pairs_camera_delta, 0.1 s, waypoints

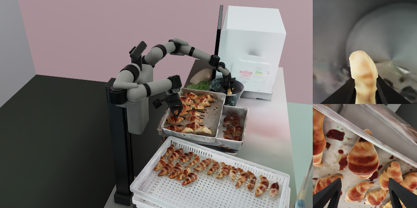R 100 43 1710, 12 77 63, -28 -58 76, 63. L 498 -79 2139, 24 91 34, -93 11 36, 22. Base. Camera 1318, 0 -83 -56

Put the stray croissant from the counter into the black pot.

R: position x=+0 y=+3 z=+3 | L: position x=+1 y=+4 z=+3 rotation rx=-0.3 ry=+0.0 rz=+0.2 grip=-2 | base forward=+0 left=+0 turn_left=-0.1
